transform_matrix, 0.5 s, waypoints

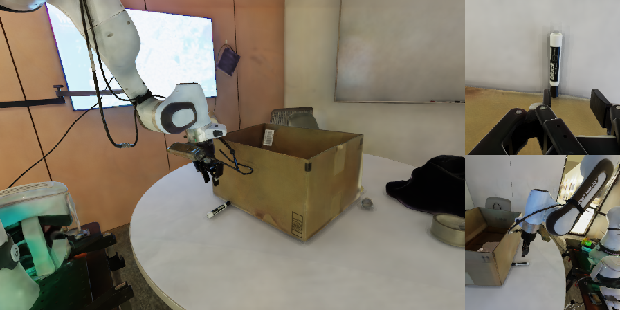R 558 140 132, 17 5 -98, -28 96 0, 45. Camera 231 -545 462, 50 81 -30, 84 -54 -6
matrix: -0.944 -0.282 0.172 0.558 -0.277 0.959 0.052 0.140 -0.179 0.001 -0.984 0.132; gripper: 0.045

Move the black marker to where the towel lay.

matrix: -0.937 -0.294 0.186 0.556 -0.287 0.956 0.062 0.127 -0.196 0.004 -0.981 0.070
